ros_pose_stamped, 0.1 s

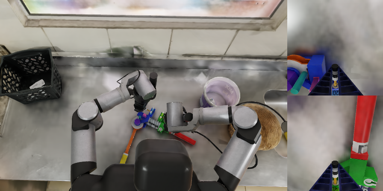R 358 -120 47, 23 -13 -97, -87 43 -26, 12. L 432 29 46, 1 2 -100, 89 -45 0, 12. Camera 7 32 1181, 40 0 -92, 3 -100 1
right_pose: {position: {x: 0.3575, y: -0.1196, z: 0.0471}, orientation: {x: -0.523, y: 0.842, z: -0.115, w: 0.064}}
right_gripper: {position: 0.0123}
left_pose: {position: {x: 0.4323, y: 0.0295, z: 0.0463}, orientation: {x: -0.851, y: -0.525, z: -0.013, w: 0.007}}
left_gripper: {position: 0.0123}

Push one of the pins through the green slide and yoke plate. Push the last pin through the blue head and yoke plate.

right_pose: {position: {x: 0.3584, y: -0.1166, z: 0.0472}, orientation: {x: -0.523, y: 0.842, z: -0.115, w: 0.065}}
right_gripper: {position: 0.0000}
left_pose: {position: {x: 0.4305, y: 0.0264, z: 0.0463}, orientation: {x: -0.851, y: -0.525, z: -0.011, w: 0.006}}
left_gripper: {position: 0.0000}
